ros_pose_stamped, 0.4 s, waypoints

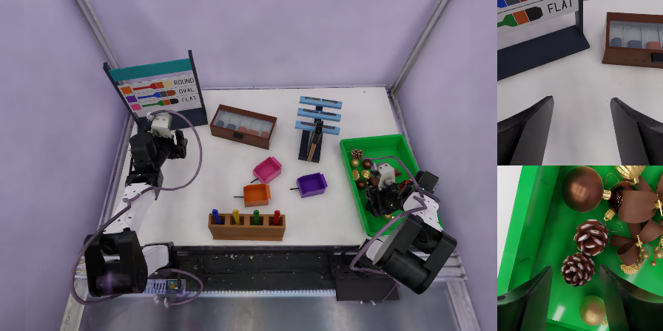R 203 -378 42, 53 26 -81, 43 -90 -1, 51. L 379 291 195, 93 -19 -30, -21 -98 0, 64. Camera -157 29 973, 48 2 -88, 0 -100 -3
right_pose: {position: {x: 0.2033, y: -0.3778, z: 0.0416}, orientation: {x: -0.928, y: -0.206, z: -0.301, w: 0.074}}
right_gripper: {position: 0.0512}
left_pose: {position: {x: 0.3793, y: 0.2907, z: 0.1945}, orientation: {x: 0.802, y: -0.084, z: 0.588, w: 0.060}}
left_gripper: {position: 0.0637}

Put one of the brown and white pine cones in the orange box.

right_pose: {position: {x: 0.2053, y: -0.3804, z: 0.0379}, orientation: {x: -0.932, y: -0.203, z: -0.292, w: 0.063}}
right_gripper: {position: 0.0501}
left_pose: {position: {x: 0.3791, y: 0.2906, z: 0.1946}, orientation: {x: 0.802, y: -0.084, z: 0.588, w: 0.060}}
left_gripper: {position: 0.0643}
